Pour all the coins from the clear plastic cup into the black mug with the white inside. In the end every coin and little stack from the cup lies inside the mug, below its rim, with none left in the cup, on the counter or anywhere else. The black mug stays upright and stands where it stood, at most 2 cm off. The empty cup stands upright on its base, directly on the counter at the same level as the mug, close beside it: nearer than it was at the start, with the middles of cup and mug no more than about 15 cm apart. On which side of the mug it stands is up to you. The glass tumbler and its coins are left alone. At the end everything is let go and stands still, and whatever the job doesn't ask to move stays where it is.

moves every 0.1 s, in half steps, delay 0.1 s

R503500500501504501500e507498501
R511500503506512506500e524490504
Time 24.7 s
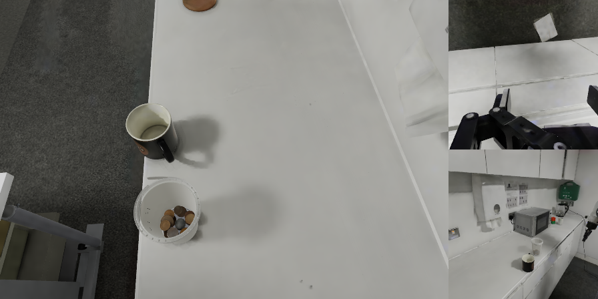C563 R405602211516597518493483598088e284509236

R524498507513528513500e552482506
R544498512522544521500e589472511
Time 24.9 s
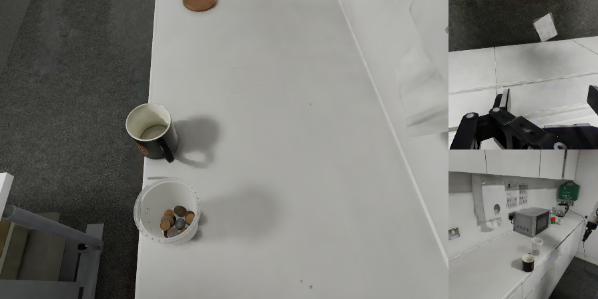C563 R406602212515597520500480598088e285508236

R565498519530558532500e632464514
R590504528537570542500e671462513
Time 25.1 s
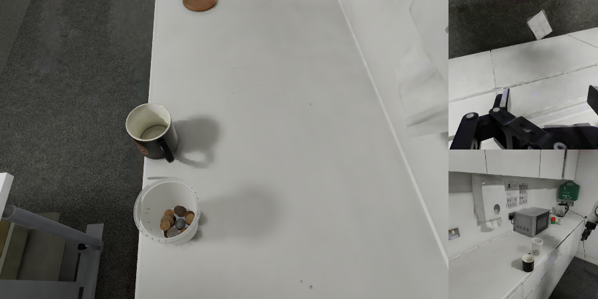C563 R408602214514596524511474596088e290507237

R614514541545578549500e704470508
R638528556550582554500e731484501
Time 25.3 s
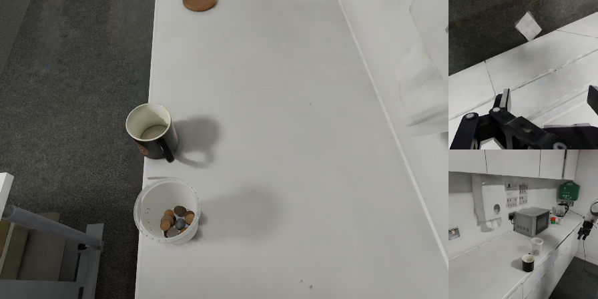C563 R414601217511594532532466588088e300504238

R657540571557582561500e747504489
R672550584563582567500e756530475
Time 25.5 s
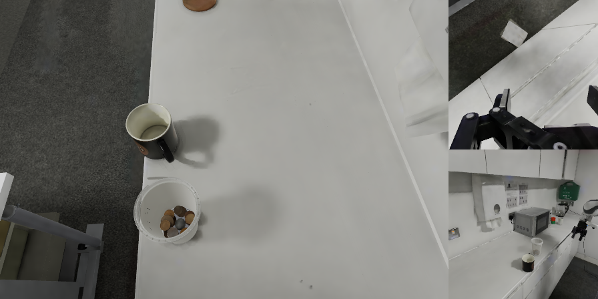C563 R423603223508590543555460574088e314503238

R681558595569578570500e753556461
R685558599575572570500e740580448
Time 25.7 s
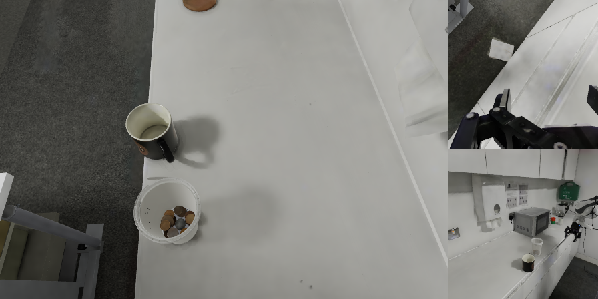C563 R438609233504580560579460547088e334506236

R683556599577566570500e723600443
R675548592577558567500e699614439
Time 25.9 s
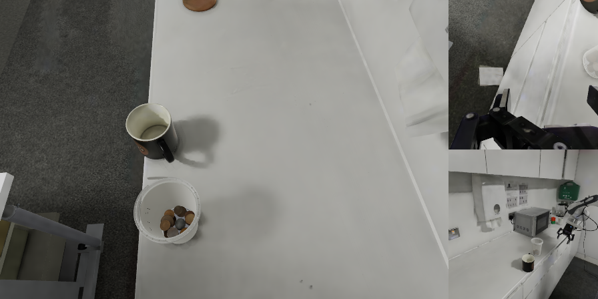C563 R447612239504571570589465530088e346510234

R662536580576550563500e670620437
R645522563572542556500e641620438
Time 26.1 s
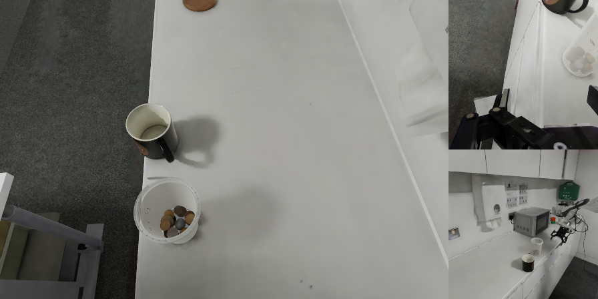C563 R460618248505554584597479507088e361519229

R622510546564534549500e611610443
R599498530553524537500e583594452
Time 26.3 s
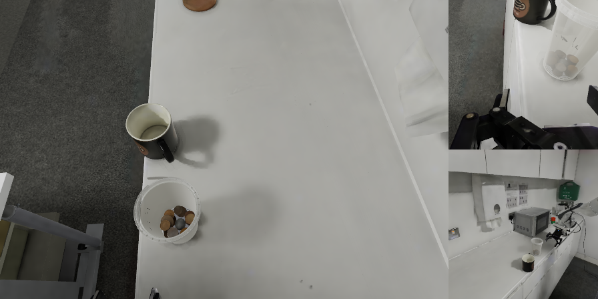C563 R467620252507544589599488498088e367525227

R571490516539516526500e555570464
R547482506526508517500e532544475
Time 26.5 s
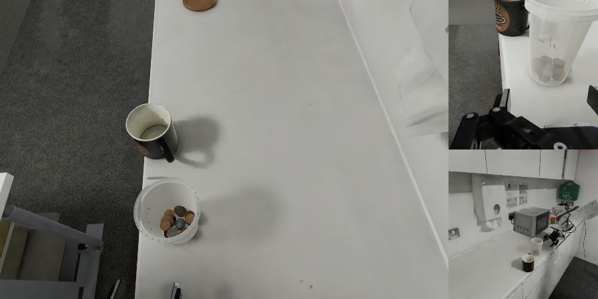C563 R472622254509535593600497491088e373531224

R530476501517504508500
R520474500511502505500
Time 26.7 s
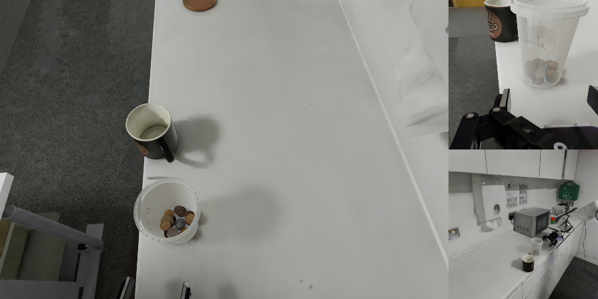C563 R474622254510533594600498490088e374533223

R516474498509500503500
R513476498509500503500
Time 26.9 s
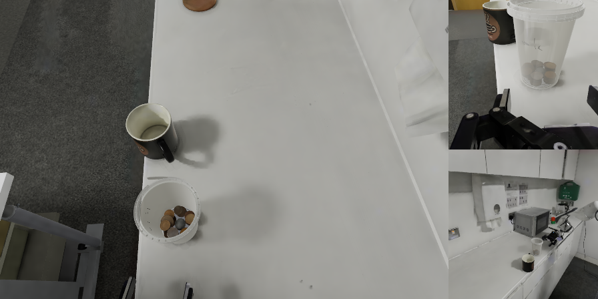C563 R474621254510532594600499490088e374533223

R510480498509500503500
R510486498506502503500
